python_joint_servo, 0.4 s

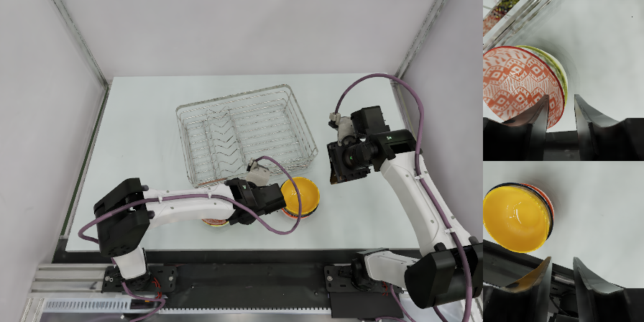R joints 10 70 66 -64 -10 -3, 227 -234 179, 34 25 -91, 30 -94 -15, 24. L joints -69 101 70 -52 -34 -44, 181 40 81, 57 9 -82, -29 -91 -30, 28. Camera -176 -5 945, 51 3 -86, 1 -100 -3
right.servo_j([0.178, 1.217, 1.156, -1.116, -0.182, -0.054])
right.gripper.move(0.024)
left.servo_j([-1.213, 1.759, 1.218, -0.902, -0.589, -0.776])
left.gripper.move(0.028)

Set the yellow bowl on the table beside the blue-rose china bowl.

right.servo_j([0.307, 1.159, 1.089, -1.042, -0.085, 0.119])
right.gripper.move(0.026)
